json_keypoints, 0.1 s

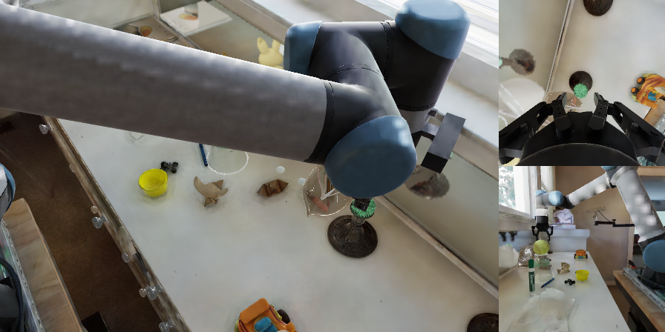R 627 -263 144, 0 1 -100, -94 -34 0, 58. Camera 235 -464 629, 40 55 -74, 81 -59 0
{"arm": {"points": [627.1, -263.4, 264.1, 663.7, -249.4, 144.2, 590.2, -276.1, 144.1]}}

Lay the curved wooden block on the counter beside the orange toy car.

{"arm": {"points": [627.1, -263.4, 266.4, 664.2, -249.7, 146.5, 590.5, -276.3, 146.3]}}
